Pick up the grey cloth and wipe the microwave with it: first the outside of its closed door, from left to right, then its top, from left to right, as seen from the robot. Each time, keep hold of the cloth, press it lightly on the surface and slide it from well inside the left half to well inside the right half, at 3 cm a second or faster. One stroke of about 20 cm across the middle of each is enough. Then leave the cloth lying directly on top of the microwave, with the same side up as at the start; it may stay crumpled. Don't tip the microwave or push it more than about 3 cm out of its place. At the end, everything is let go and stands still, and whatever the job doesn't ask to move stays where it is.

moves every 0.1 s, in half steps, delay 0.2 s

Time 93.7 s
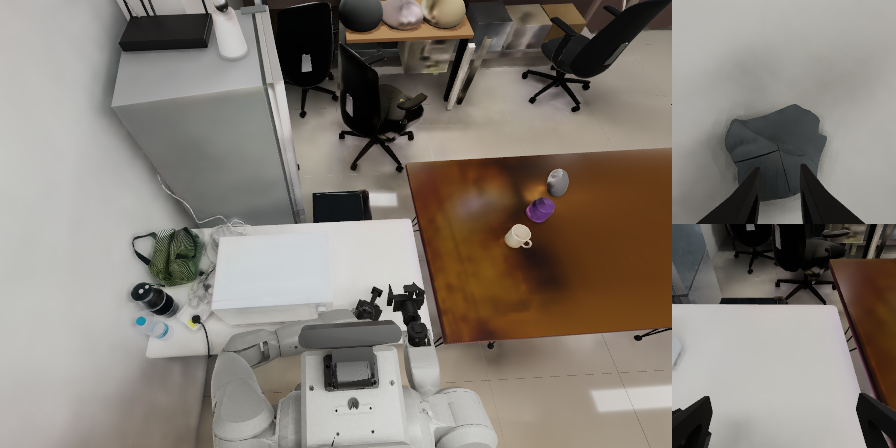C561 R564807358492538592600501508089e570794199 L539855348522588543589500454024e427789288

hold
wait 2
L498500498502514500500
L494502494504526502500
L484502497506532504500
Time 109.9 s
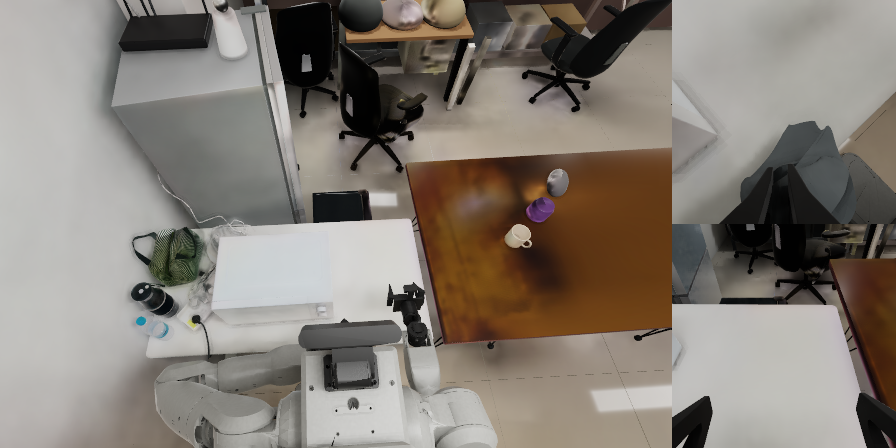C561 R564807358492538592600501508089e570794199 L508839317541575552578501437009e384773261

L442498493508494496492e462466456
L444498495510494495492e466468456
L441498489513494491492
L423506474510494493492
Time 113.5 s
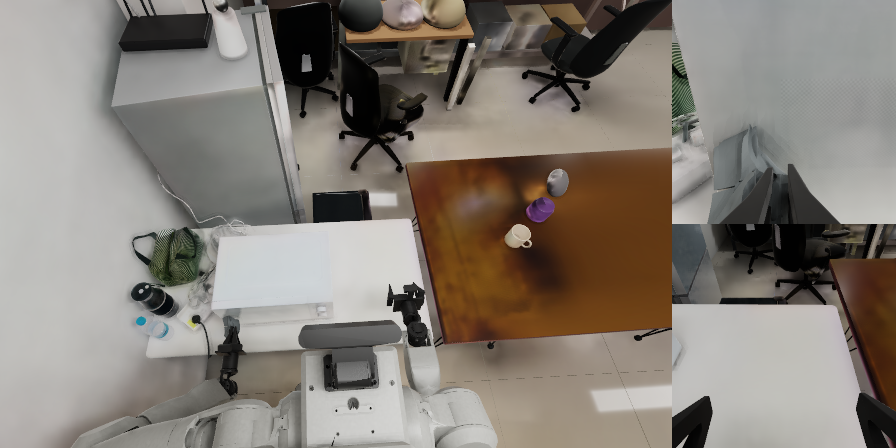C561 R564807358492538592600501508089e570794199 L402833323496506600600500504009e360742223

L501500524e513518479
L501496524e516518473
L497498518
L499506510
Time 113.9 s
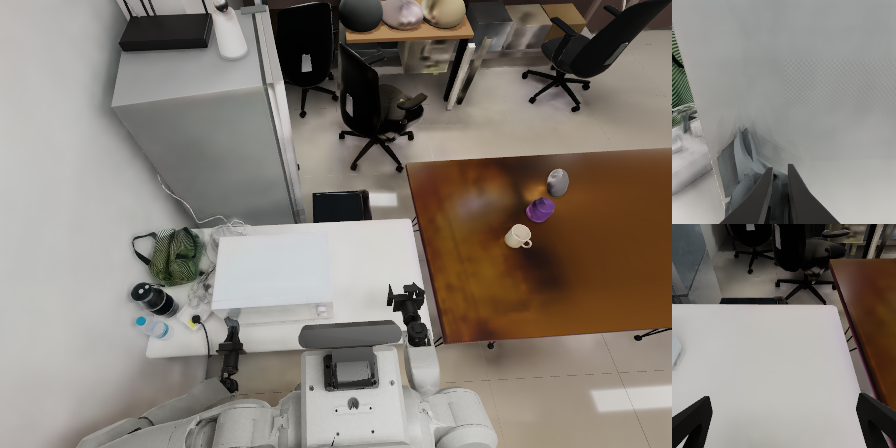C561 R564807358492538592600501508089e570794199 L401836326495508600600501505009e362744221

L501502516
L499496520e513516481
L497494518e511514481
L496496506
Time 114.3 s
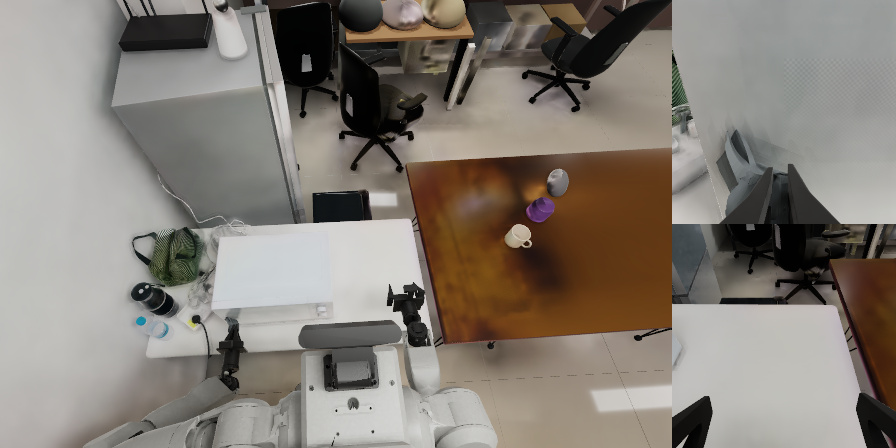C561 R564807358492538592600501508089e570794199 L402837327495509599600500505009e364747219

L498496506
L496496506
L496496506
L496496506
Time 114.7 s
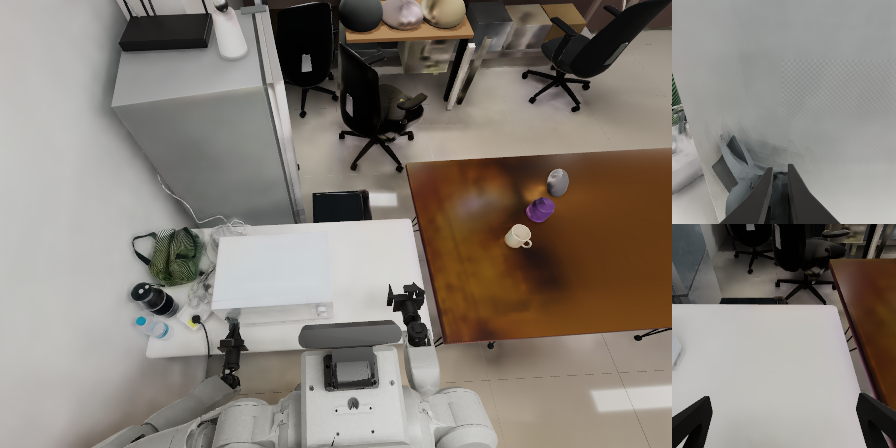C561 R564807358492538592600501508089e570794199 L402837328494509599600500506009e365749216

L498496506
L498496506
L498496506
L498494506
L500496508
L501496510
L509494513
L515494513e517518481
L529494514e523528473
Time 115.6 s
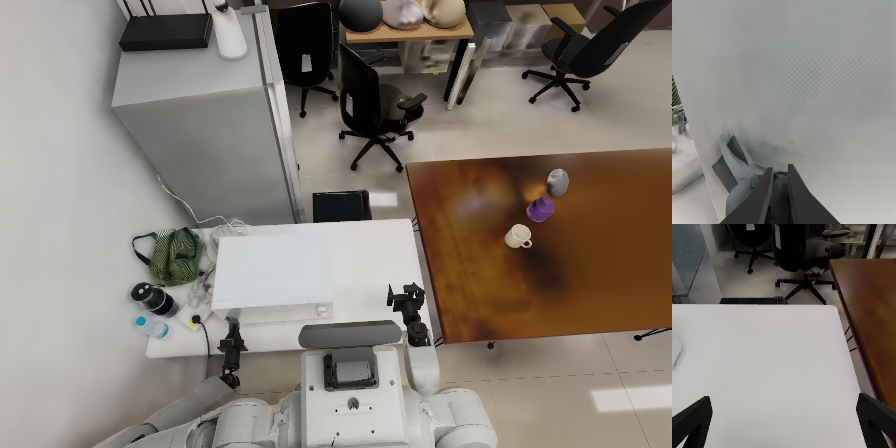C561 R564807358492538592600501508089e570794199 L402837328494509599600500506009e365749216

L538494508
L558492509
L574490510
L582492510e546550466
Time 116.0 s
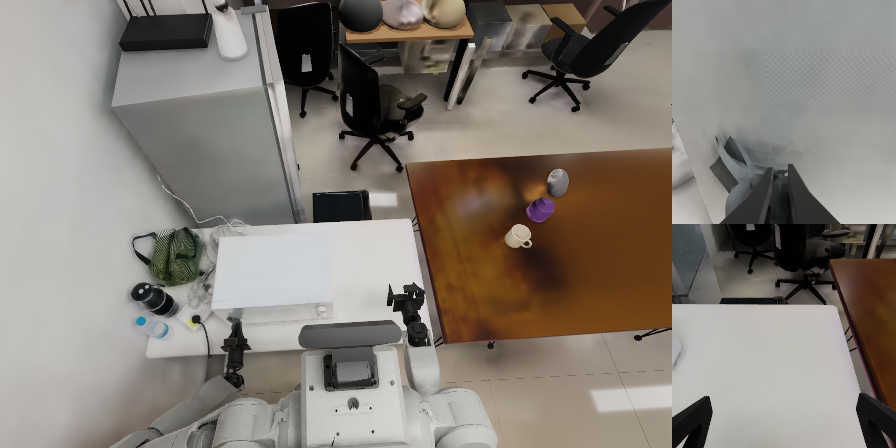C561 R564807358492538592600501508089e570794199 L405838329492510599600501508009e369753212

L589490513e556556461
L574492506
L578490504502506496492
L574494508
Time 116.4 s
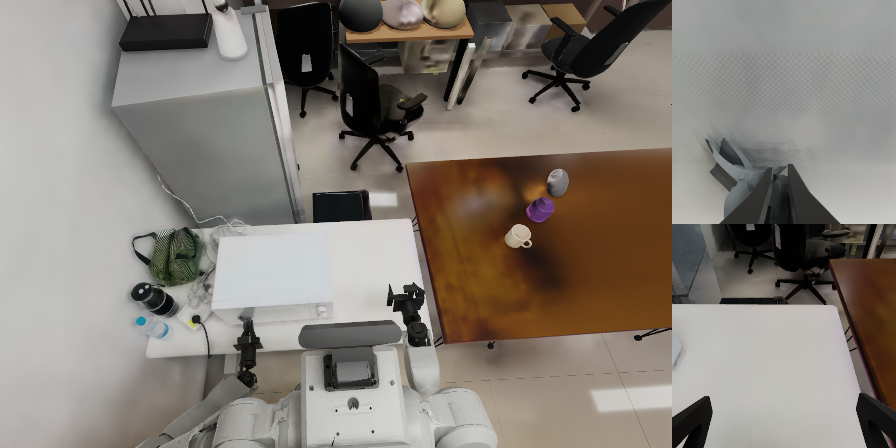C561 R564807358492538592600501508089e570794199 L418838330492510599600502508009e376761207

L567494512e549544479
L579492512e561550475
L586492507
L582490508
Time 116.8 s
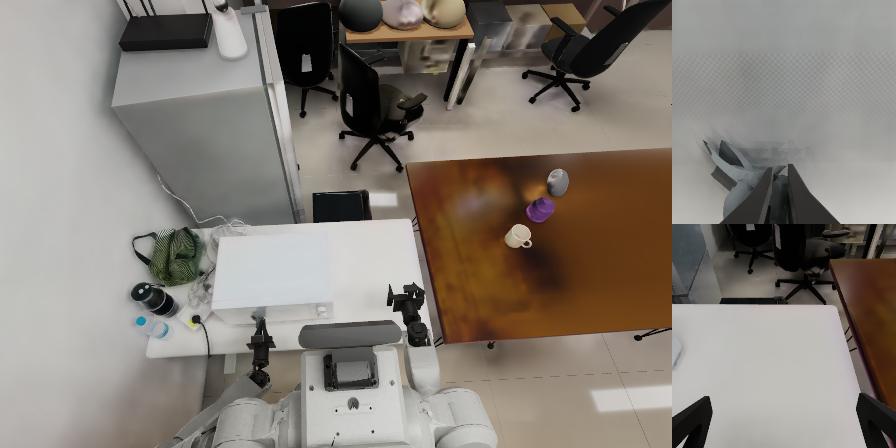C561 R564807358492538592600501508089e570794199 L430838331493510599600502507009e384768205

L571490512
L563492513e557538485
L561490511e559536481
L548490507
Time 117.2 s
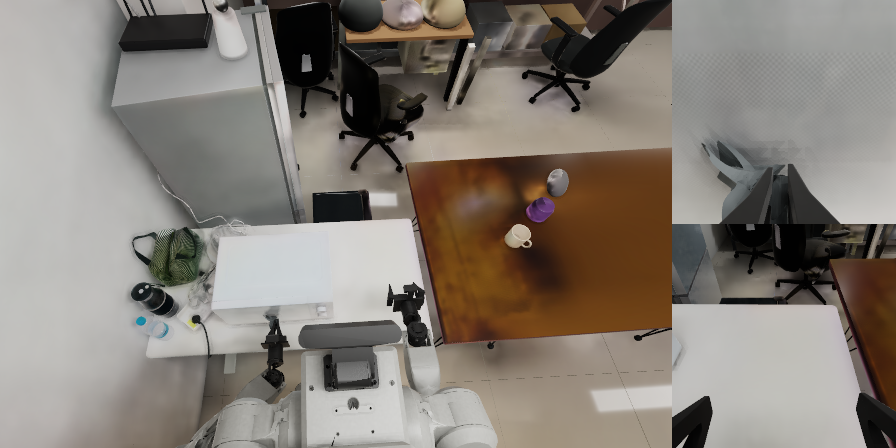C561 R564807358492538592600501508089e570794199 L443838332493510599600502506009e393775202

L540488506
L534490506
L534490508e532518492
L534490508e537518488
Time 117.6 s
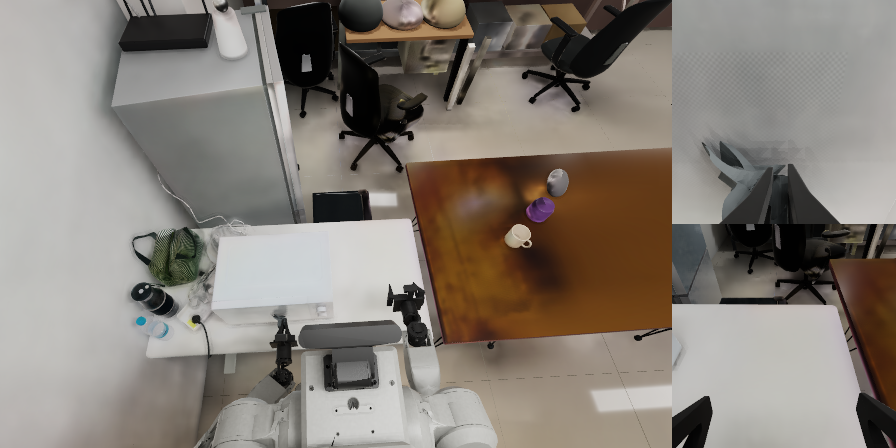C561 R564807358492538592600501508089e570794199 L450838332494510599600501506009e400779199

L530492506
L524490505
L520490505
L524492505
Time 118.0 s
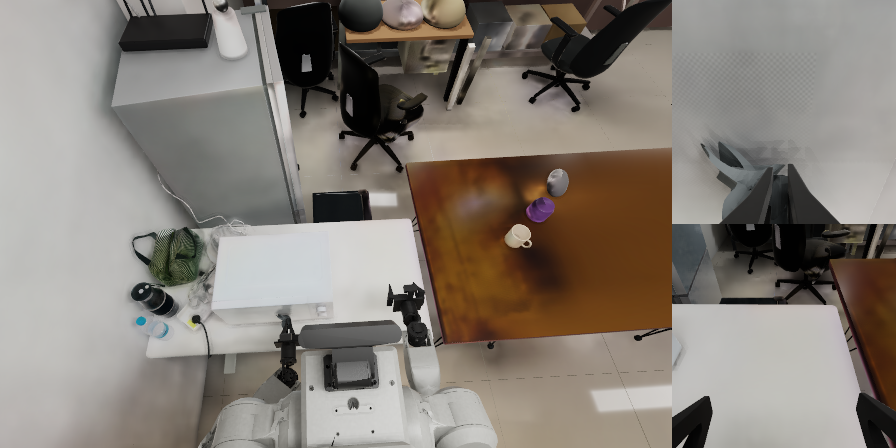C561 R564807358492538592600501508089e570794199 L454838332493510599600501507009e405782198

L528492508e526512495
L522492507e526512493
L516490507
L512490505
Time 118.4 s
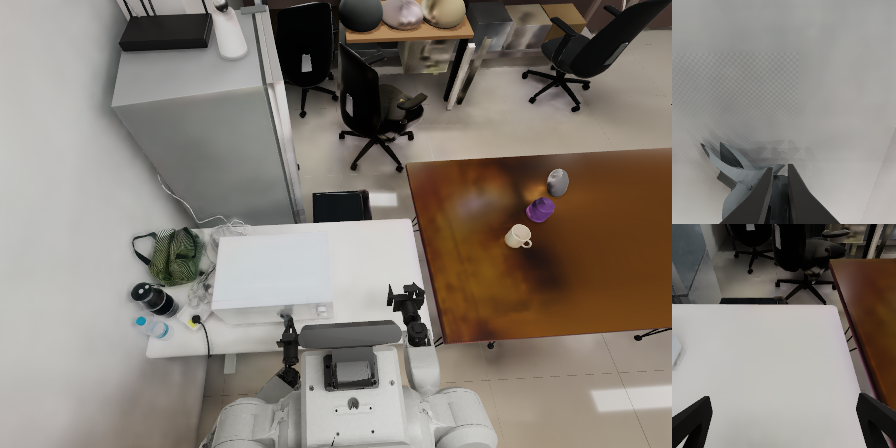C561 R564807358492538592600501508089e570794199 L456838333493510599600501507009e407783197

L508490504
L508490504
L500500500500500500492
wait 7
L512476467496502500492
L524452431492504500492
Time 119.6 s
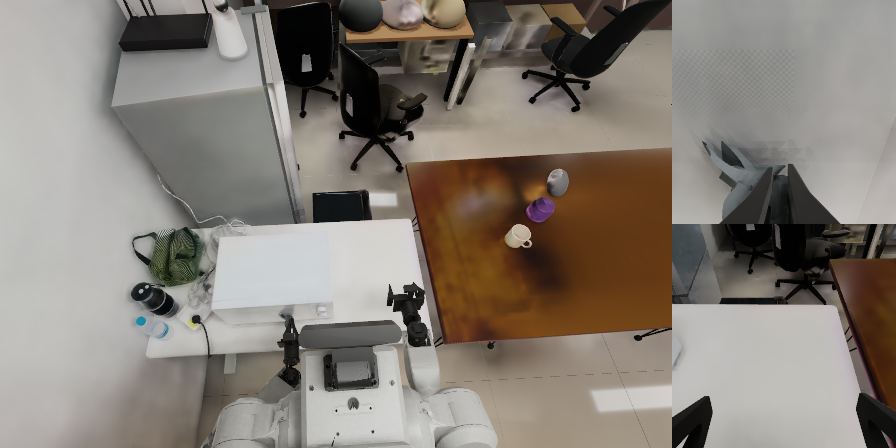C561 R564807358492538592600501508089e570794199 L457838333493510599600501507009e408783195

L516424427488508499492
L498430432478508501492e447426441
L474416457476508501492e434422460
L470404468476508499492
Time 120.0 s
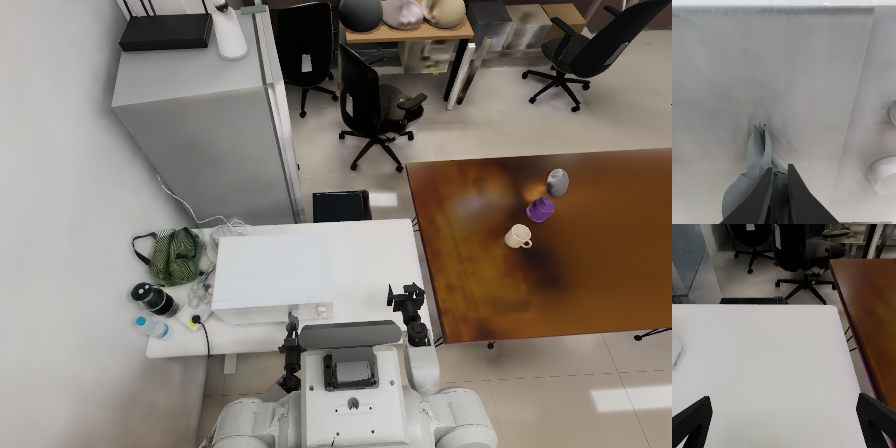C561 R564807358492538592600501508089e570794199 L460826324497515599600501503009e403776190

L471398474476510499492
L465400480474510501492
L465402482474510501492
L469402480472510500492
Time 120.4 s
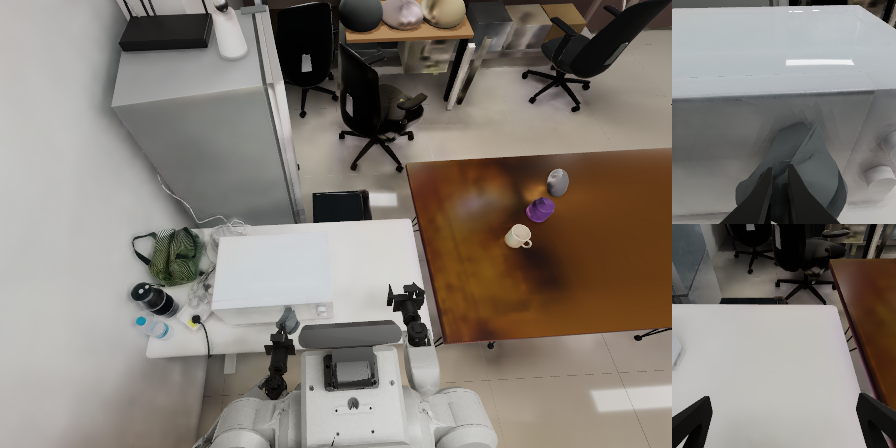C561 R564807358492538592600501508089e570794199 L452806321501531595600501499009e389760186

L468418490472510502492e420402532
L468430502474512503492e449428519
L467458520478510501492
L462478532478504499492
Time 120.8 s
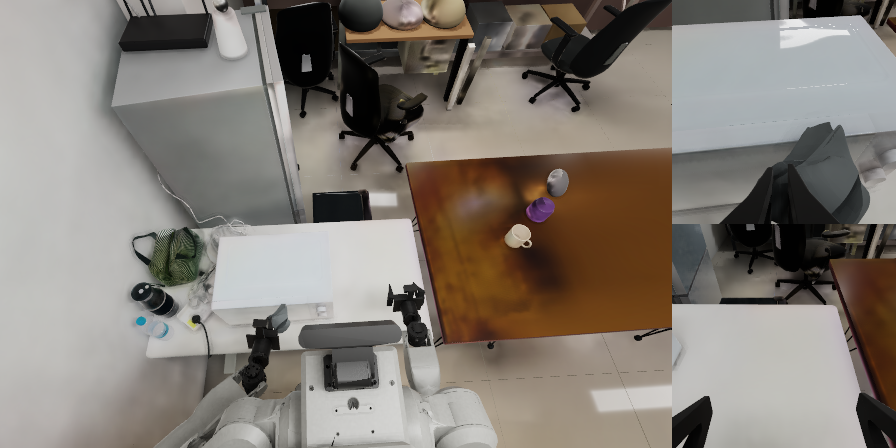C561 R564807358492538592600501508089e570794199 L444785322506546589600501493009e373744191

L475494527482504501492e520540501
L474496543490504503492e526560509
L465500556490498499492e521564527
L456504568490498499492
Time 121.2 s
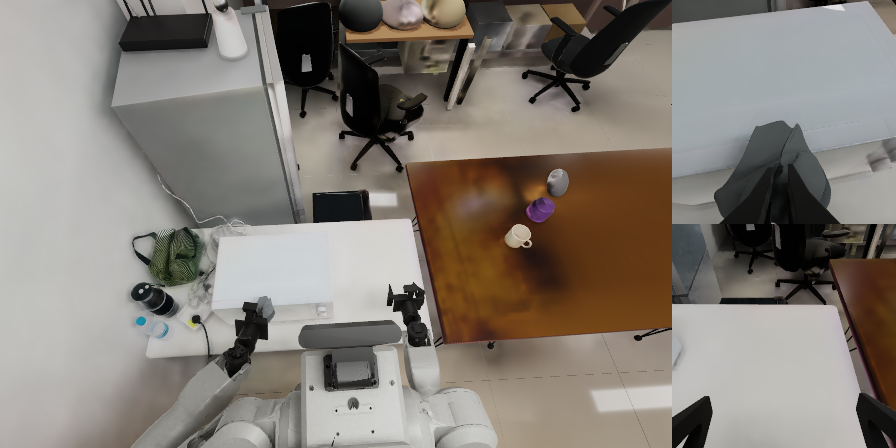C561 R564807358492538592600501508089e570794199 L438780328509557582599501488009e370742195

L471500550
L473498549494502504492
L475506549490504501492e479504559
L464508564488504501492e468494574
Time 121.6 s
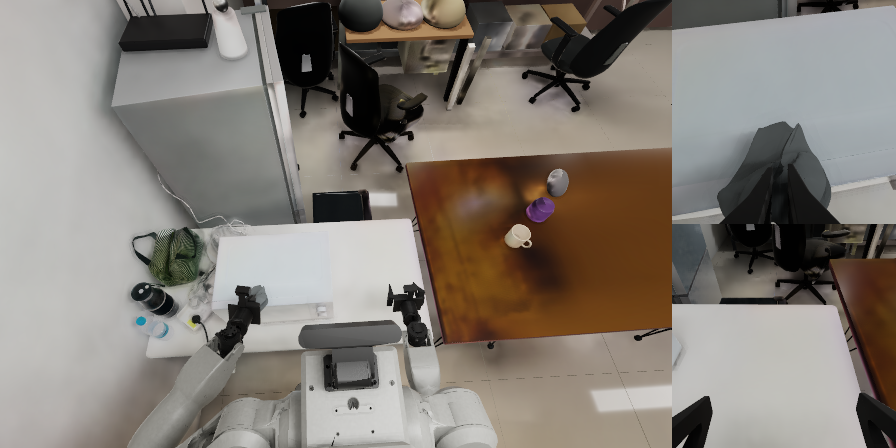C561 R564807358492538592600501508089e570794199 L431780338509561579599500489009e371750203

L467500550
L474506545494502504492
L473518549492502502492e462460566
L467526554488500501492e458450574
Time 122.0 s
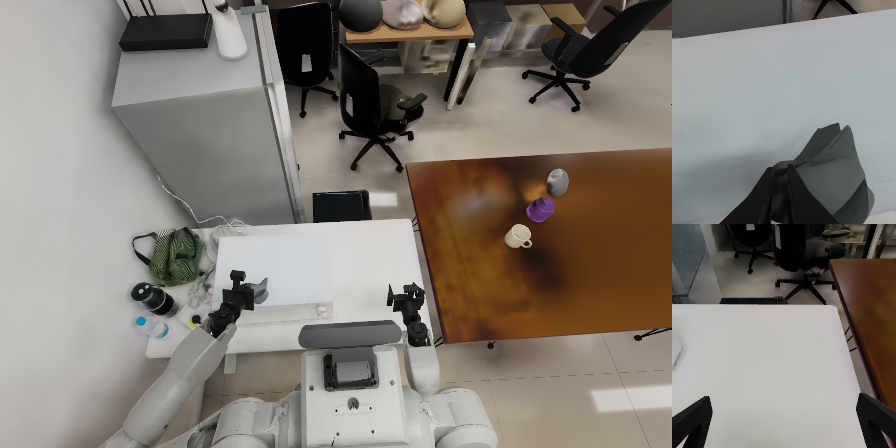C561 R564807358492538592600501508089e570794199 L425780349510565576599501487009e366748214

L456516566494500506492
L458522566496502504492
L469524546e483476549
L470532536e488484537
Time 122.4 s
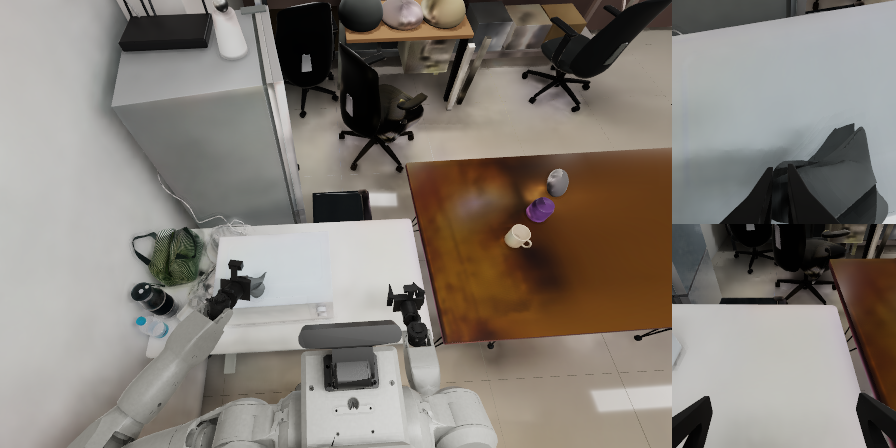C561 R564807358492538592600501508089e570794199 L420785358511570571599500485009e360742225

L476534529498500504492
L481534525
L485524519
L487522513
